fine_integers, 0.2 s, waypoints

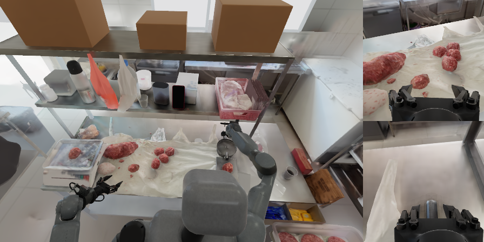R 799 -317 45, 52 -4 -85, -9 -100 -1, 50. L 302 439 192, 76 -33 -56, -40 -92 -1, 83. Camera -116 35 1145, 70 2 -72, 5 -100 1
79936,-31729,4549,30021,-1410,8493,4981,30237,43934,19229,25689,-5445,13594,8278

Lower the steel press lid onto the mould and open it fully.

80071,-31602,3228,29830,-1406,8845,4990,30247,43948,19260,25699,-5437,13585,8384
